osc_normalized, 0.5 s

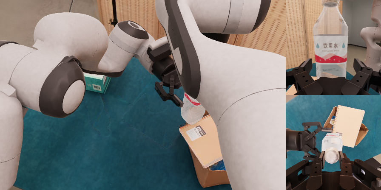R 527 -44 435, 0 1 -100, -43 -90 -1, 28. L 530 -34 306, -50 -86 0, -86 50 1, 85. Camera -1 -119 1001, 55 25 -80, 42 -91 0

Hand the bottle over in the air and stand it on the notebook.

[0.000, -0.016, -0.004, 0.000, 0.000, 0.000, 1.00, 0.200, 0.347, 0.005, 0.000, 0.000, 0.000, -1.00]
